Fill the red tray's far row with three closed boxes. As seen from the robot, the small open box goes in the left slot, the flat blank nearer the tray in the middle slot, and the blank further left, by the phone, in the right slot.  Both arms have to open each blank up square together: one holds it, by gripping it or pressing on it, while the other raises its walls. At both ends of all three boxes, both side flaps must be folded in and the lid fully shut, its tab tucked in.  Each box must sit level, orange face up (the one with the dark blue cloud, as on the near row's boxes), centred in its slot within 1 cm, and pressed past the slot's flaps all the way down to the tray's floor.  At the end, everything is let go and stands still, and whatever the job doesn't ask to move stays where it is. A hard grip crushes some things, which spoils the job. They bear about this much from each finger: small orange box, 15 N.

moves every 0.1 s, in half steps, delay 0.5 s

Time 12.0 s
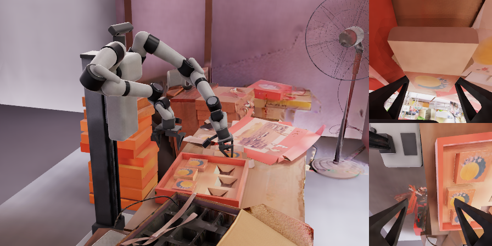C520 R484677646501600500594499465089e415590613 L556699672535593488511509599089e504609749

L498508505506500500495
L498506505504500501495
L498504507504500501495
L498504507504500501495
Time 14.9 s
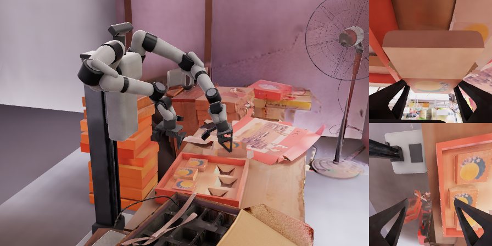C520 R483675645496599514591510461089e413585613 L555689675536593497512499599080e504602751

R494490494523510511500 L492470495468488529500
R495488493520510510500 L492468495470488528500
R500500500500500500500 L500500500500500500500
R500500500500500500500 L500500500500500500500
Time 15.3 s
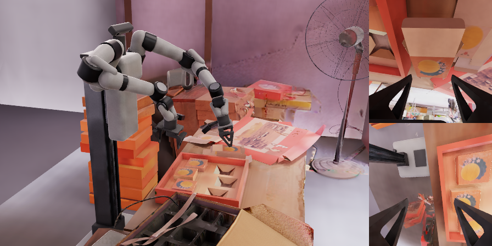C520 R484673645494597524590516459089e412583614 L554683676527596490507509599078e505600755

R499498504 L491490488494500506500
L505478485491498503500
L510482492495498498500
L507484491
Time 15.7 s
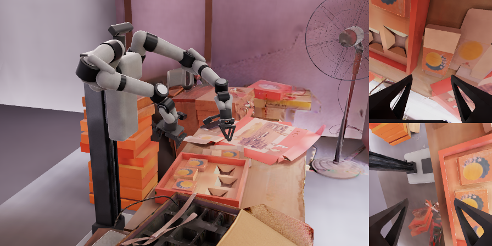C520 R483671644490592537586527457089e411582614 L552680676511596475497525597077e504600760

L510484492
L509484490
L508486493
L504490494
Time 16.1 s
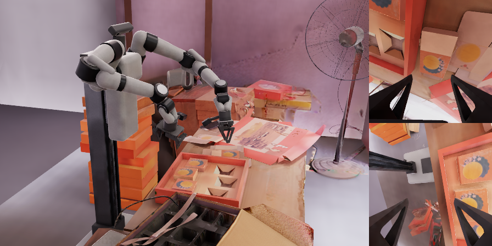C520 R483671644490592537586526456089e411582614 L550682677510597477497524597077e504601760

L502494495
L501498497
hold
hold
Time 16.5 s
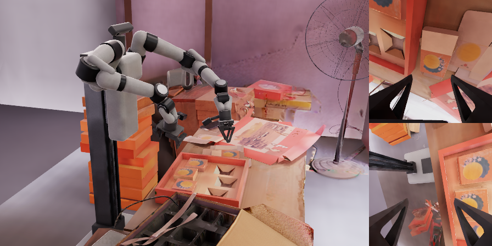C520 R483671644490592537586527457089e411582614 L551681676510597476497524597077e504601760

hold
L502508499501500496505
L502516499503502490505
L499522503506506487500
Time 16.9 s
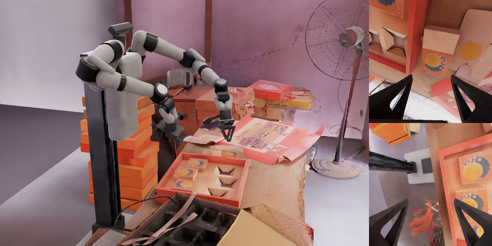C520 R483671644490592537586527457089e411582614 L551680676510596476497525597077e504601760

L495526504506506487500
L498520501504504488500
L496520501505504490500
L496518501504504494500
L496516499504504494509
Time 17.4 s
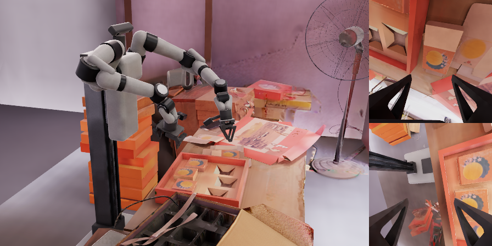C520 R483671644490592537586527457089e411582614 L553681675515596475498525597081e504601760

L496516499504504492509
L494520502504504494505
L494520500504504494500
L494518500504504492500
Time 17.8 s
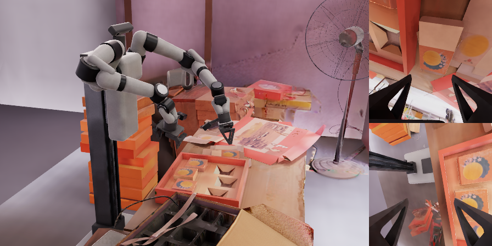C520 R483671644490592537586527457089e411582614 L553683676521595477501523597081e504601760

L492520501504504494500
L492520501504504494500
L496518501504504492500
L494520500504506494500
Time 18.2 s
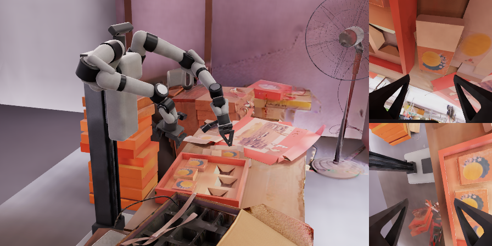C520 R483671644490592537586527457089e411582614 L554685676526594479503521598088e504602760

L494518500504506494500
L493518498504504494500
L494516502
L492512501
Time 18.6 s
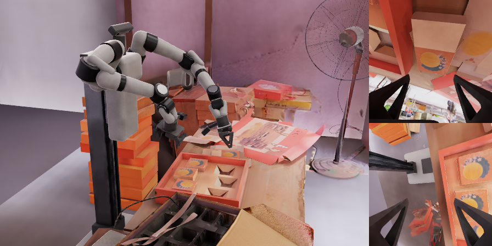C520 R483671644490592537586527457089e411582614 L554687676530593480505519598088e504602759

L494508502
L495508504
L494508502
L494508502
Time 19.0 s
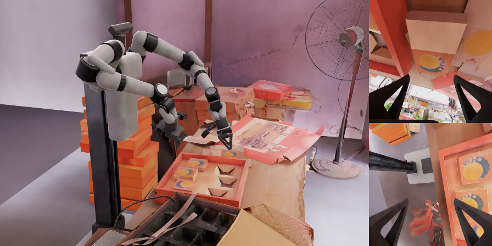C520 R483671644490592537586527457089e411582614 L554689676533592481508518598088e504603759

L494506502
L496504501
hold
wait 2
L497514503
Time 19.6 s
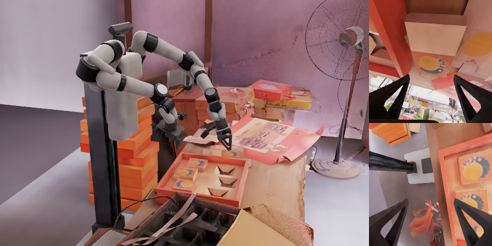C520 R483671644490592537586527457089e411582614 L553690676534592481508517598088e504603759

L495522504501502497500
L492522503
L496518501
L504516499
L502518499
L499516496
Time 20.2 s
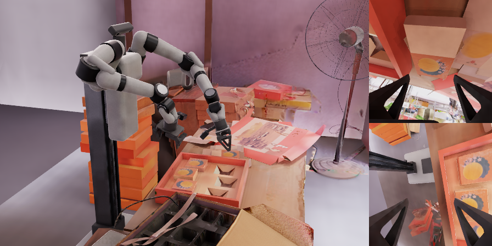C520 R483671644490592537586527457089e411582614 L553691676534592482509516598088e504604758

L498510490
L502504487
L501500485
L502498489
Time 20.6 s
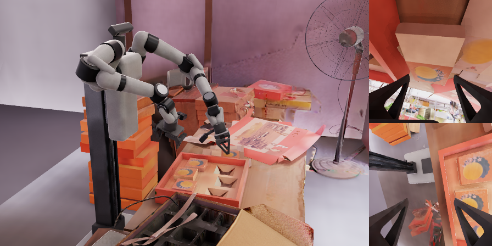C520 R483671644490592537586527457089e411582614 L552695676534592482510516598088e504606758

L502498493
L505498496
L506502498504500499500
L504506501506500500500
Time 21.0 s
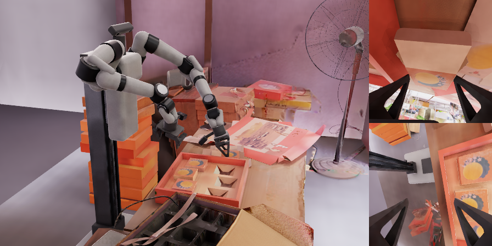C520 R483671644490592537586527457089e411582614 L551697675534592482510515598088e504608756

L502508499506498500500
L501510502506500500500
L501508502
L504506505508500499500
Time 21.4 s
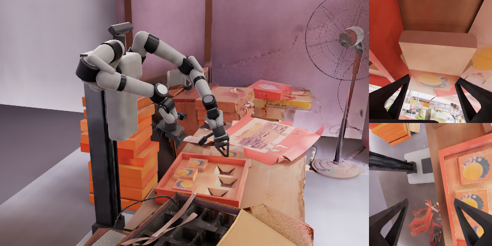C520 R483671644490592537586527457089e411582614 L551698674534592482510515598088e504608755

L503506508513498500500
L502504506511500500500
L499504504508500499500
L503506508510500498500
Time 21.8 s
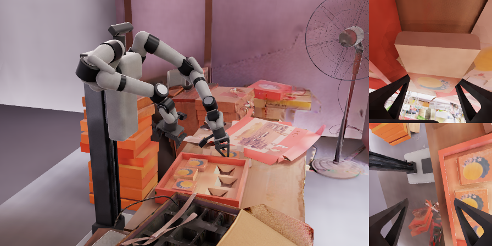C520 R483671644490592537586527457089e411582614 L551699673535593485510513599088e504609753

L502506506508500499500
L503504503506500500500
L501506504506500500500
L501504504504500499495
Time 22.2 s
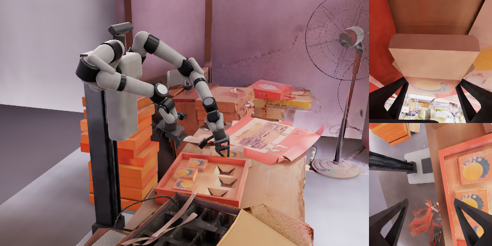C520 R483671644490592537586527457089e411582614 L551701674535593490510507599088e504609751

L501502502502500499495
L501502504503500501495
L499500503503500501495
L501500502502500499495
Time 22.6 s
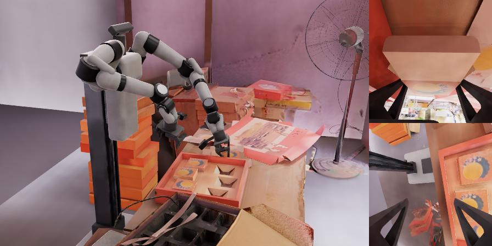C520 R483671644490592537586527457089e411582614 L552702674535593494510502599088e504610749

L501498502500500500495
L501500502500500500495
L501500502500500500495
L500500500500500500507
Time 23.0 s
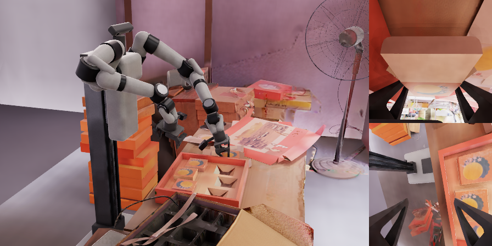C520 R483671644490592537586527457089e411582614 L552702674536593495510501599082e504610748

hold
hold
hold
hold
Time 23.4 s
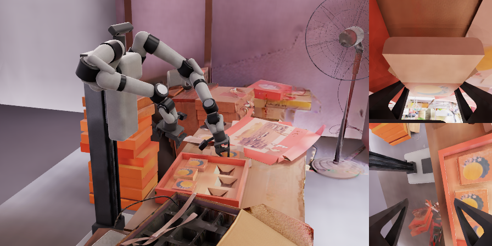C520 R483671644490592537586527457089e411582614 L552702674536593496510501599080e504610748

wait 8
L500486500
L500476500
L503468501
L505474502
L503486503
L501496504
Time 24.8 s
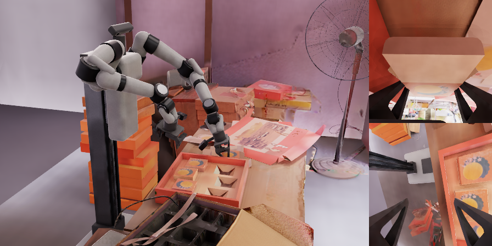C520 R483671644490592537586527457089e411582614 L552702674536593496511501599080e504610748

hold
hold
hold
R500498500503502501500 L501486502
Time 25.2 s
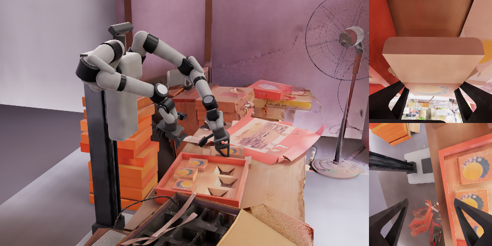C520 R483671644490592537586527457089e411582614 L552698674536593496511501599080e504607750

R499496498508502504500 L501474502
R499494498510502503500 L502468499
R499494496510504503500 L502470499
R497496499506504504500 L503478501
R498496494503504503500 L503476501
R497496499505502502500 L503472501
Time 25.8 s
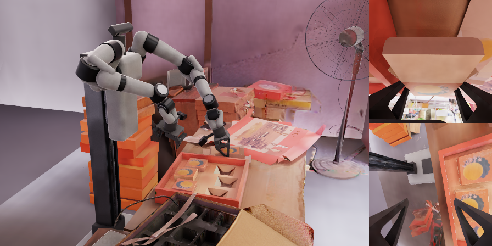C520 R483671644490592539586528457089e411582614 L551696675536593496511500599080e504606750

R499496496505502502500 L504466501
R497496497505502502500 L506464500
R497496497505502502500 L505466502
R499496496505504502500 L504468501
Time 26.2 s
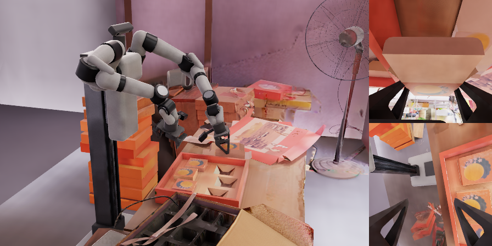C520 R483670644489589544584532457089e411582614 L551692675536593496511500599080e504603752

R499496496505504502500 L504468501
R499496496 L504472501
R498492494510504505500 L500474500487494511500
R498488494517506507500 L494476500477490523500
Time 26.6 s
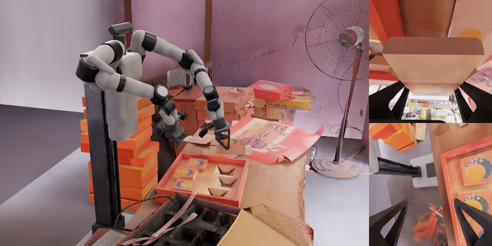C520 R483669644488587547584535457089e411582614 L552686675535593496511500599080e504600753

R497488492517508507500 L494478502472488527500
R496488495517508507500 L491484503473488527500
R495488493520508508500 L487486500473488527500
R497488492520508508500 L488482496472488527500
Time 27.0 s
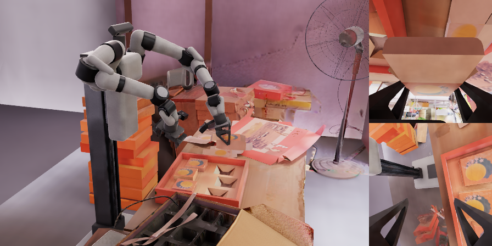C520 R483669644487585550582538457089e411583614 L552681676534594495510501599080e504597755

R497488492517508507500 L489480498472488529500
R499488496517508507500 L489482500472488529500
R498486494519508506500 L491482499472488529500
R498488494519508506500 L492484503474486528500
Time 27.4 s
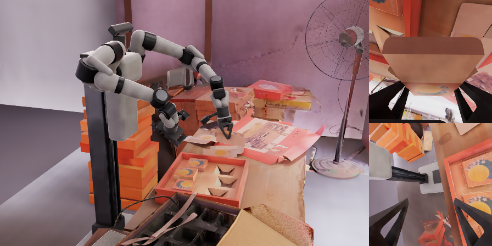C520 R483666643486577562578547459089e411583613 L550676676518597481500519598080e504597761

R499488496517508507500 L492484503474486528500
R501486496517508507500 L492482501474486528500
R501486496519508506500 L494480500475486530500
R501486496519508506500 L492480501475486530500
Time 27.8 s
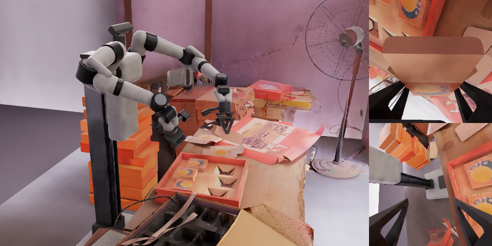C520 R482663642486568572574556462089e411584613 L547671676500593464487535593080e504598766

R500488500519508506500 L492482501477486530500
R502486499520508503500 L491484503477486530500
R504486501520508503500 L492484503477486530500
R504486499518508504500 L492484503477486530500
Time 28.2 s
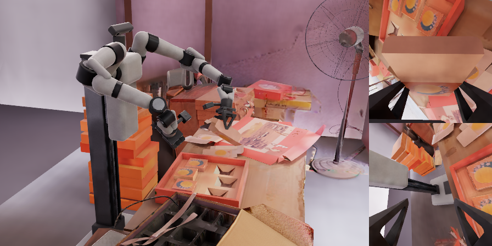C520 R482661641488557581569564465089e411586612 L545667676485584448470546584080e503601770

R504486501518508504500 L490482502477486532500
R504486501518508504500 L491482503477486532500
R505488502518508504500 L490482502477486530500
R507486502520510503500 L488482502479486531500
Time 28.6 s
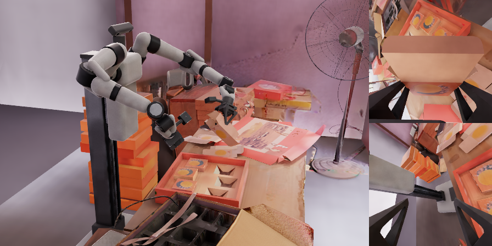C520 R482658640491547588565570470089e411587612 L543663676475572435455551573080e502604774

R510486503520510503500 L488482502479486531500
R507488502518510504500 L492482501479486531500
R508488504518510504500 L492482501477486532500
R508488504518510504500 L492482501477484532500
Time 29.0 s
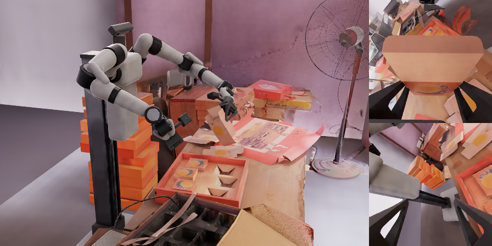C520 R482656640495535594561575475089e412588612 L541659676468554422437549560080e501608777

R510488505518510502500 L492482503477484532500
R510488505518510502500 L490484502480486533500
R510490505518512502500 L490486502480486533500
R511492507520512501500 L490484502480484533500
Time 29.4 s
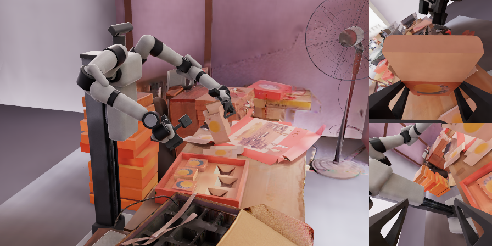C520 R484653640502520598557580482089e412590611 L537654676464531412421540546080e498612781

R511496507517512500500 L486490503481486535500
R510498505515512501500 L486492503481486535500
R511498507515514501500 L488490502480486533500
R511502507515516501500 L485490501482486532500
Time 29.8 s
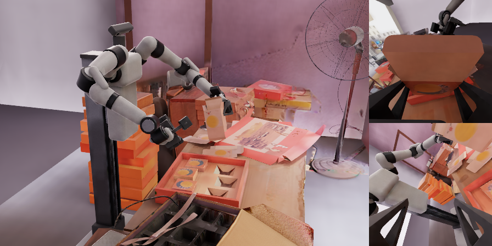C520 R486650641510508599555583488089e412592611 L535649676468509406410527533080e496616785

R507504508515514501500 L485490501482486534500
R505502509515514501500 L486490503481486535500
R508502510513516500500 L486494503481486535500
R508504510513516500500 L485496501482486534500
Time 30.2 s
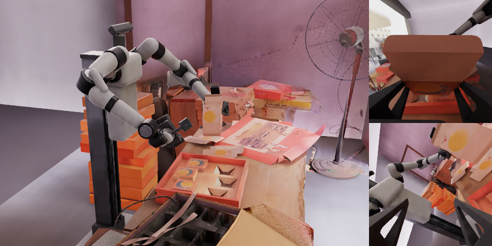C520 R489648642518495598555583494089e412594611 L532645676476489404403509523080e493619788

R506502511513516500500 L484496502483488536500
R506502511510516498500 L486494503481488536500
R508504510509518497500 L486496503481486535500
R508504510509518497500e482510498 L484498502483486536500
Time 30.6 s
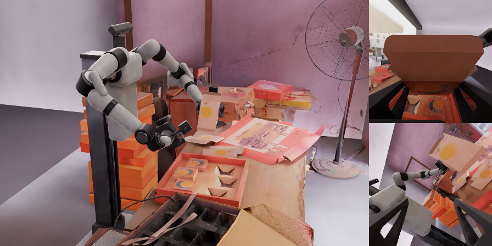C520 R491647643528484594555583498089e411596611 L529642677489471405402489515080e490623790

R506506511508518499500 L481500500483488536500
R507506508506520498500 L483500500481488535500e475538501
R509504507503520497500 L483502500481488536500
R508502510504520494500 L480500499482488538500
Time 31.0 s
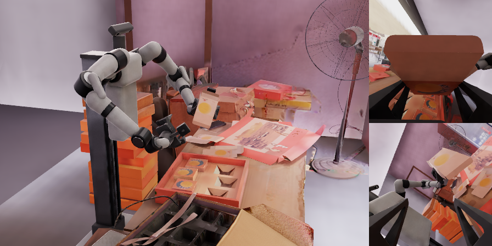C520 R493647644539475589558582498089e409597611 L525639677505457410406468511080e487627792

R506506511502520495500 L482502498481488536500
R506508511503520497500 L482504498481488536500
R509500514502510499500 L484506497487492528500
R511496517 L490504497492496520500
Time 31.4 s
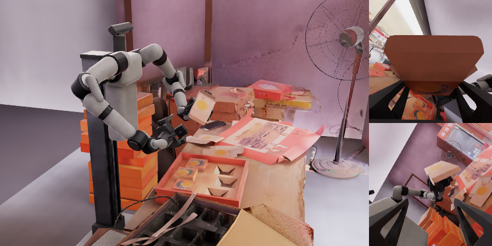C520 R496647646549469582560580494089e407598611 L521637677523448417415448509080e482633792

R513494519 L497506499495494515500
R514492521 L493506498495496515500
R514490521 L492506496495498515500
R511490519 L496504499494496513500
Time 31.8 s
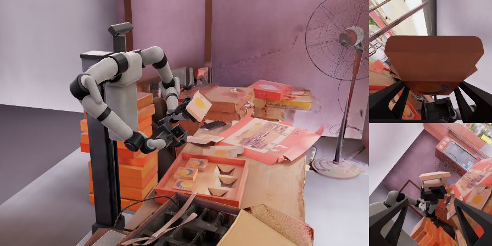C520 R498647647557465574563577487089e406599611 L517637677540445427428431512080e478640791

R510492516 L497506499497496510500
R509494514 L497508499499498509500
R509494514 L499504498
R508492516 L499504498
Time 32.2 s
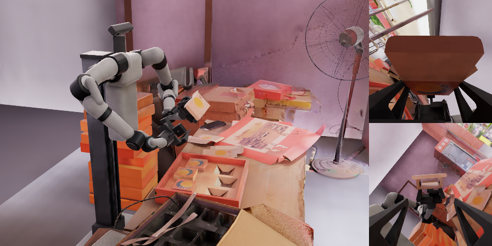C520 R499647650558466574562577487089e406599611 L516636677547446430434426513080e476643790

R508492516 L501506497
R507494514 L500506500
R507494514 L500504500
R507494514
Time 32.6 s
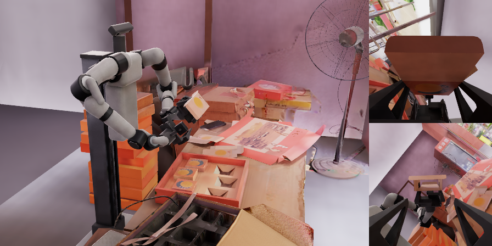C520 R501646652558466574562577487089e406599611 L515636677550446432437424514080e475644789

R507494514
R507494514
R507494514
R509492514
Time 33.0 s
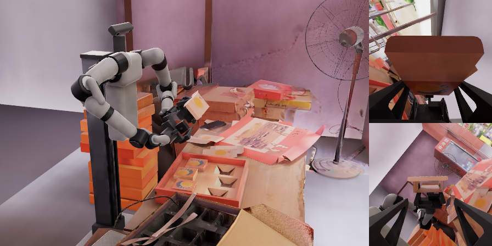C520 R502645653558466574562577487089e407600611 L515637677551446433438423514080e475644789

R509494514
R507494512
R503494509
R503496508
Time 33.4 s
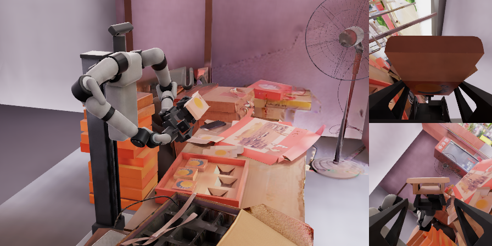C520 R503644655558466574562577487089e407600611 L515637677551447433438423514080e475644789

R502498506
R502498506
R502498506
R499498504
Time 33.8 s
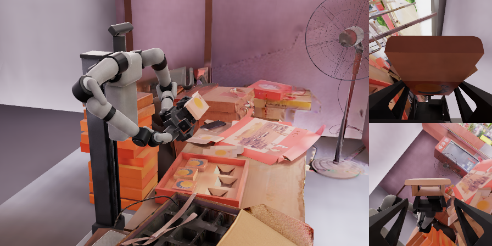C520 R504644656558466574562577487089e408600611 L515637677551447433438423514080e475644789

hold
hold
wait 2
R506490500498502501500
R511478500497504499500
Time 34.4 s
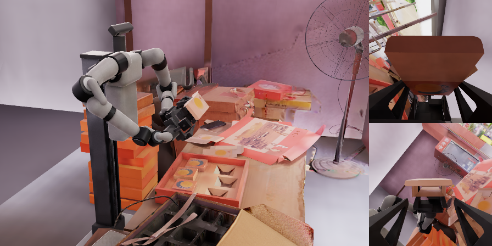C520 R504643657558465574562577487089e408600611 L515637677551447433438423514080e475644789

R514478510
R514488516
R516490522
R520486527
R512492515499498498495
R504496505499500498495
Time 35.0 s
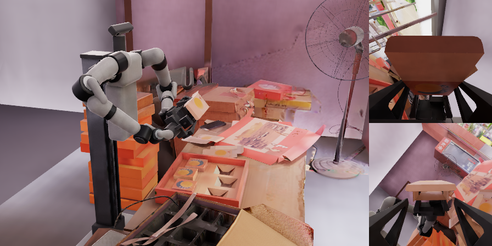C520 R506641658559466573562577486089e408600611 L515637677551447433438423514080e475644789

R502498499499500498493
R500498500500500500493
R500498500500500500493
R500500500499500498493
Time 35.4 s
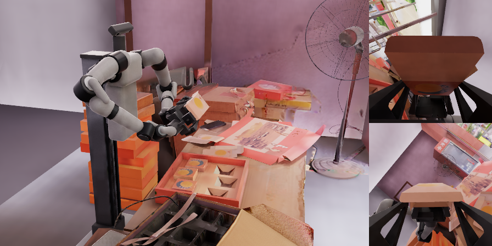C520 R509639662559466573562577485088e409600611 L515637677551447433438423514080e475644789

R500500500499500498493
R501500497500500500493
R500500500500500500493
R500500500500500500493
